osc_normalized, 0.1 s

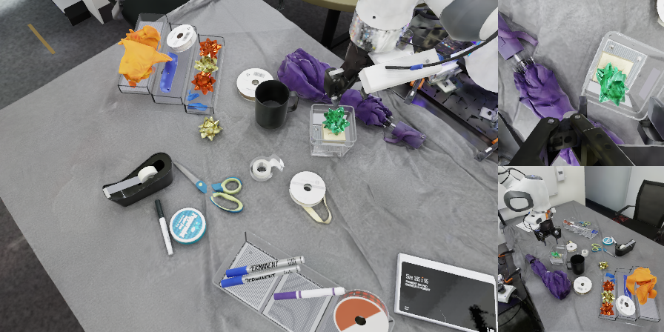R 423 -160 168, 0 1 -100, 91 -41 0, 63. Camera 902 52 777, -31 -34 -89, -74 67 0

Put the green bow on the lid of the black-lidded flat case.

[0.000, -0.015, -0.010, -0.003, 0.002, -0.015, -0.43]
